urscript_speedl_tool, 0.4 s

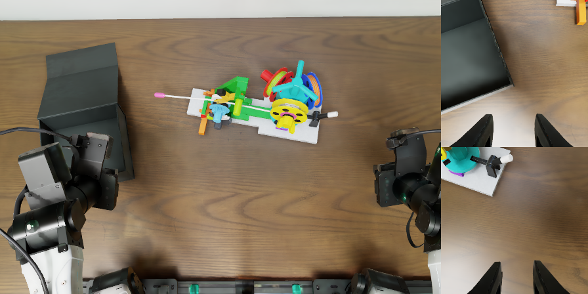R 308 707 200, -9 80 59, 99 -1 16, 23. L -237 706 192, 9 82 56, 99 1 -17, 29. Camera 915, -2 94 33, 100 2 0

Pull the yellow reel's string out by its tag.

speedl(in_tool([-0.024, 0.006, -0.008, 0.01, -0.07, -0.01]), a=5) # right
rq_move(190) # right
speedl(in_tool([0.000, 0.000, 0.000, 0.00, 0.00, 0.00]), a=5) # left
rq_move(174) # left
